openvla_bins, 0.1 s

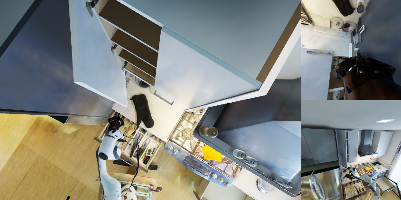R -234 110 1486, 19 -73 65, -97 -25 1, 0. Camera 2078, 0 -10 -100

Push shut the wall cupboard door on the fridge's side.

123 118 129 128 128 128 1
